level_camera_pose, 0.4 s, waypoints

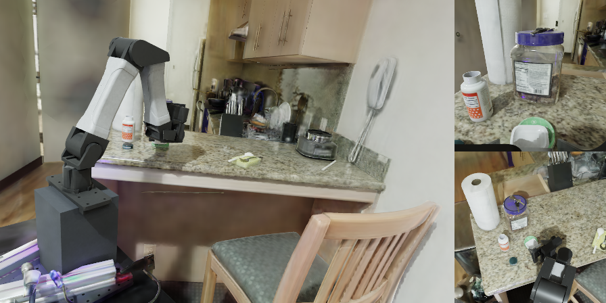R -215 296 1044, -43 10 90, 90 2 43, 74. Camera 351, 4 29 96, 99 -15 0
R446574511457510590590502543074

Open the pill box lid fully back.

R446564510458521588590503543074
